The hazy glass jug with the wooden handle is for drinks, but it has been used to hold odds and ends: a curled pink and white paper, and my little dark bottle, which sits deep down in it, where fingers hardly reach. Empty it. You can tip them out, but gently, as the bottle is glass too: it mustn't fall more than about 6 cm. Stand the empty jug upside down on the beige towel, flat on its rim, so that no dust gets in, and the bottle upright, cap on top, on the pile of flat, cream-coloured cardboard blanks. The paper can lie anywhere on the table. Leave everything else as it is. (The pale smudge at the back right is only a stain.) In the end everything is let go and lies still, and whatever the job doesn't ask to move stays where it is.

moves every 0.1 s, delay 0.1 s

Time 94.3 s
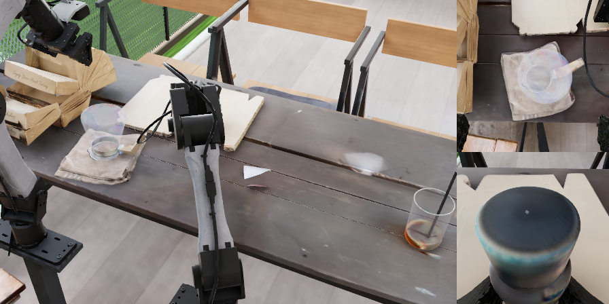C538 R490716563540542581590501456040 L412645518522588542590499456094

R499511497496499500490
R499511497496499500490
R499511497496499500490
R499511497496499500490
R500511496496499500490
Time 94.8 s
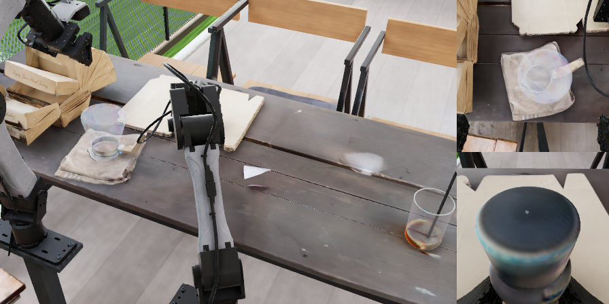C538 R490716564540542581590501456040 L412645518522588542590499456094

R499510496496499500490
R499510496496499500490
R499509497496499500490
R500509497496499500490
R499509497497499500490
R499509497497499500490
R499508497497499500490
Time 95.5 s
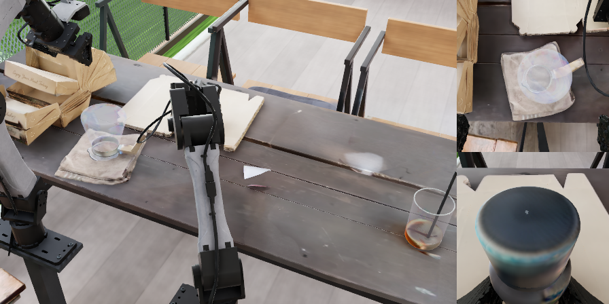C538 R490716564540542581590501455040 L412645518522588542590499456094

R499508497497499500490
R499508497497499500490
R499508497497499500490
R500508497497499500490
R499508497497499500490
R499505497497499500490
R499502497497499500490
R499502497497499500536
R499502497497499500536
R500501497498500500530
R500492501
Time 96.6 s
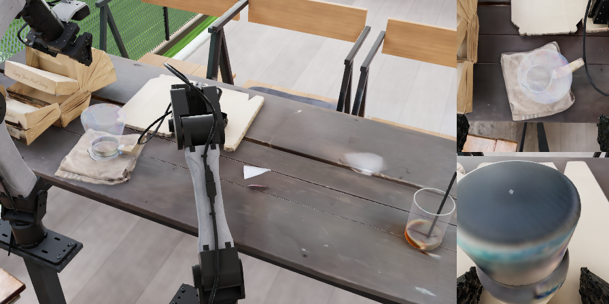C538 R490719563539546580590501455074 L412645518522588542590499456094

R500492501
R500492501
R500492501
R497487494501500499515
R493482486501500499515
